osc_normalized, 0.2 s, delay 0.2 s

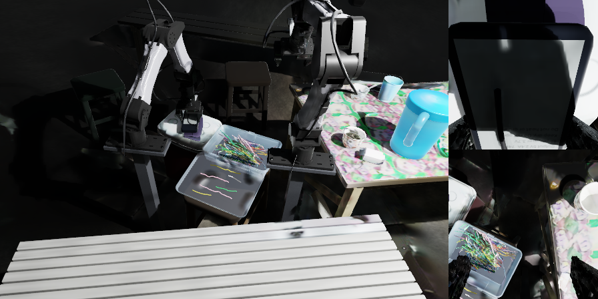R 283 -217 757, 45 7 -89, 14 -99 -1, 92. L 375 191 398, 3 0 -100, 13 -99 0, 74. Camera -716 -136 1229, 74 11 -67, 15 -99 0

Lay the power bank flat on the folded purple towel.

[0.000, 0.000, 0.000, 0.000, 0.000, 0.000, -0.96, -0.001, -0.004, 0.004, 0.000, 0.000, 0.000, -0.36]
